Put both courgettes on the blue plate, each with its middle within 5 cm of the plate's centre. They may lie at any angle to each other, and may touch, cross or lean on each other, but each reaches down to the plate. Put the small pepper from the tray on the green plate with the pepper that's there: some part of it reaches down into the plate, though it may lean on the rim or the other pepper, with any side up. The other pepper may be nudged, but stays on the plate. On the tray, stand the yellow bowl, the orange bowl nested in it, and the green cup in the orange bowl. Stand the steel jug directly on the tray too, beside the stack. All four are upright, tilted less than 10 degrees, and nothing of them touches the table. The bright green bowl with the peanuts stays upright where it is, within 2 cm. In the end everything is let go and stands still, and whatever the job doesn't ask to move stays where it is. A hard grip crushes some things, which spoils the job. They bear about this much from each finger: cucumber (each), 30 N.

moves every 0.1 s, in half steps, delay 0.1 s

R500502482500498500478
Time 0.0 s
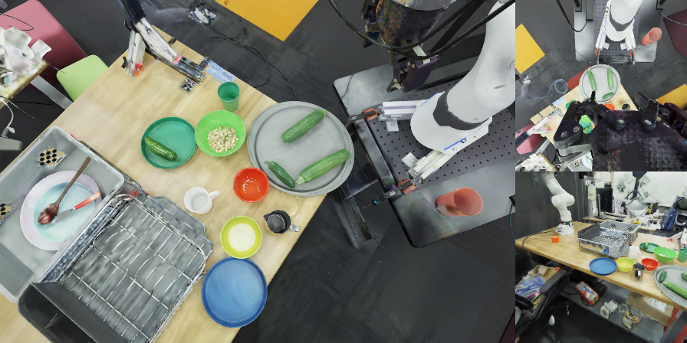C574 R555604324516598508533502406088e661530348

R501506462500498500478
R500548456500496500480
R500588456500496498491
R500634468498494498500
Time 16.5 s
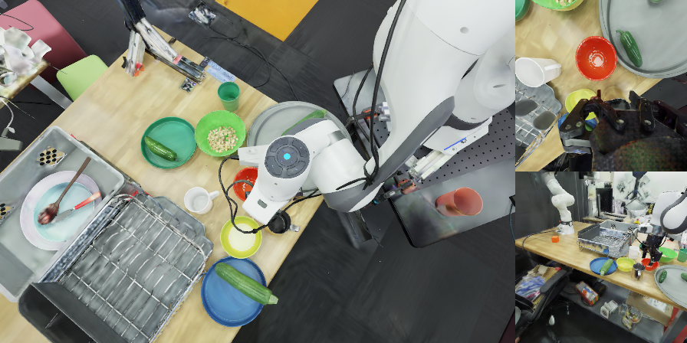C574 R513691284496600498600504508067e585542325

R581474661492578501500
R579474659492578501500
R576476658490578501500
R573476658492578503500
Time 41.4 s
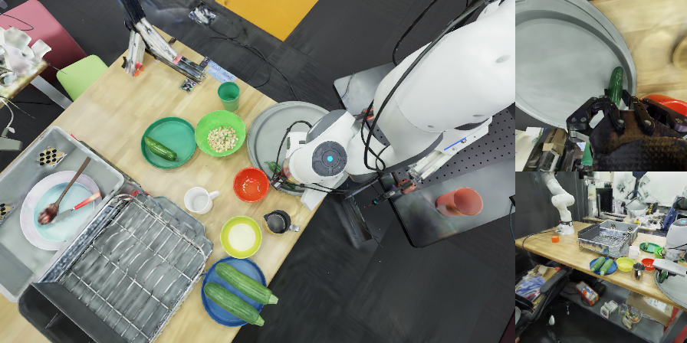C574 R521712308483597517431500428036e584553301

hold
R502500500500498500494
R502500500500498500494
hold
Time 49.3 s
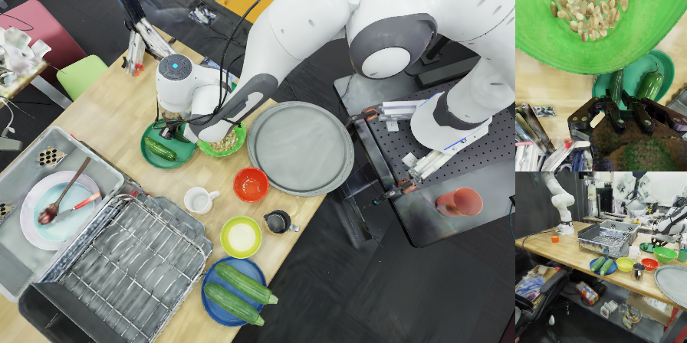C574 R433712343472596499456486411033e554593343

R502500502502500500509
R502500504
R503500506
R503500506
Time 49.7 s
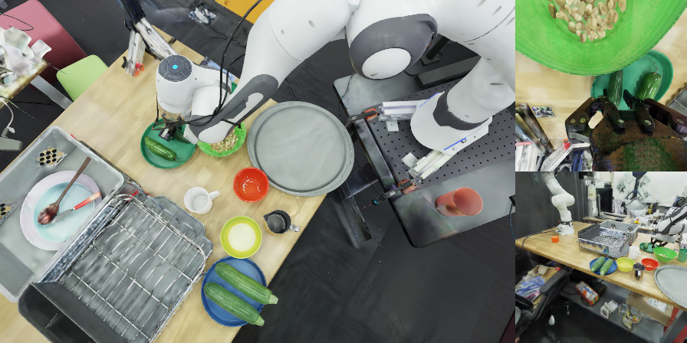C574 R433712343472596499456486411042e554593342

R502500504
hold
hold
hold
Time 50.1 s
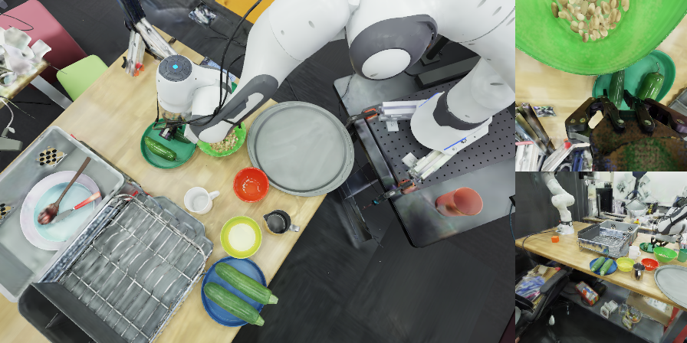C574 R433712343472596499456487411042e554591342

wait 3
R504476501
R506454501
R517412494502494498500
R529378486505486495500
R557362456511470493500
R586360429517454488500
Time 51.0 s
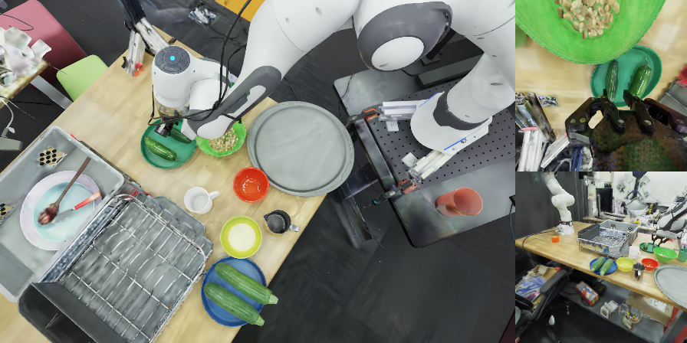C574 R432699342470596500460488409042e557582341

R613390393520446485500
R632422368520442485500
R643458357522440485500
R643480355522440485500
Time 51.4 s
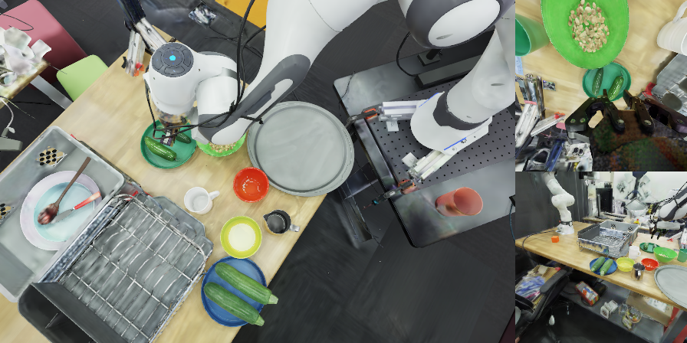C574 R446684324474597503484498401042e564565335

R635490358523438489500
R625492361521438491500
R620490364521438493500
R614488365521440493500
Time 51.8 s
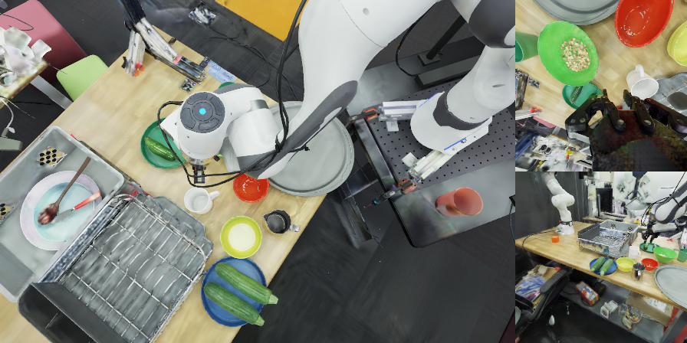C574 R465685300479598506513509401042e571556325

R610486363521440493500
R606486364521440493500
R606486364523440493500
R604486366525440493500
